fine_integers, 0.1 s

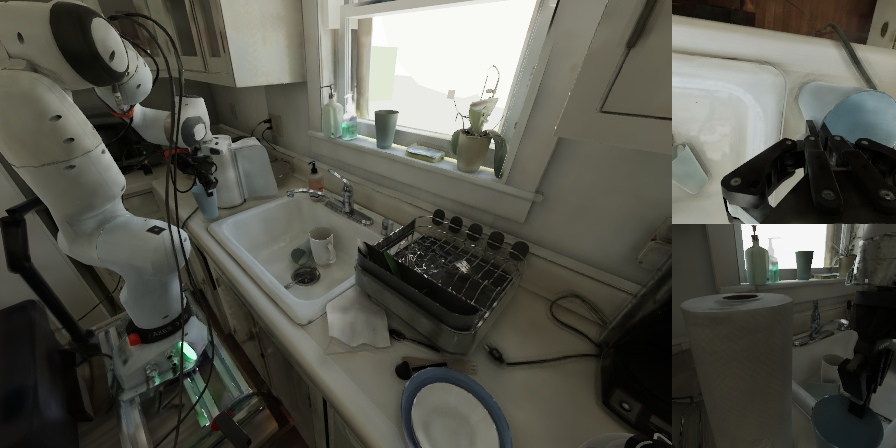R 294 405 127, -2 15 -99, -10 98 15, 3. Camera 6 -600 576, 58 61 -54, 72 -69 -1
29379,40451,12656,1518,-31118,-2334,335

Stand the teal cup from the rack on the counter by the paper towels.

29290,40525,11869,1653,-31199,-2289,23
